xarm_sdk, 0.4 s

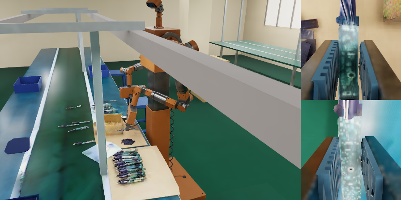R 91 -414 64, 1 0 -100, 100 10 1, 13. L 240 29 66, 26 -7 -96, -24 -97 0, 14. Base. Camera 683 1627 878, -34 -88 -34, -93 36 0
right.set_servo_cartesian([91.3, -414.3, 63.8, 179.5, -0.1, 95.5])
right.set_gripper_position(130)
left.set_servo_cartesian([240.5, 28.8, 65.8, 179.8, -15.5, -14.0])
left.set_gripper_position(132)
base.move(0.0, 0.0, 0.0)

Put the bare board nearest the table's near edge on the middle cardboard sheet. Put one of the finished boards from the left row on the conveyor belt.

right.set_servo_cartesian([89.2, -405.8, 115.4, 180.3, 0.2, 95.5])
right.set_gripper_position(0)
left.set_servo_cartesian([264.3, 36.0, 81.4, 179.8, -15.5, -12.9])
left.set_gripper_position(0)
